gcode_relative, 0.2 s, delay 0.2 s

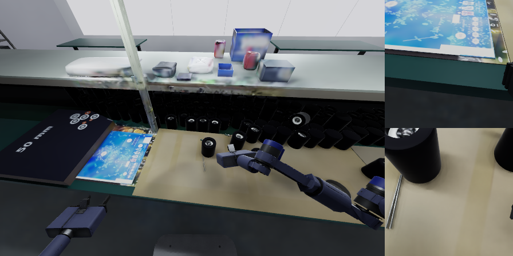R 558 -169 151, 67 11 -74, 16 -99 -1, 82. L 363 434 97, 88 2 -47, 2 -100 -1, 82. Base. Camera 177 -2 731, 70 2 -71, 1 -100 -2

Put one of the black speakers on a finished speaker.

M100 (base) 10.0 1.4 0.4
